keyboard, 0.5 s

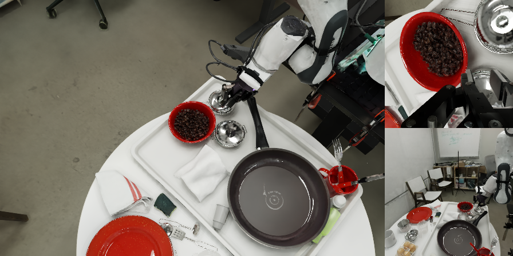R 116 907 550, -43 90 -13, 86 44 24, 28. Camera 1025, 0 89 45, 100 0 0

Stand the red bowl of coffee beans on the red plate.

-
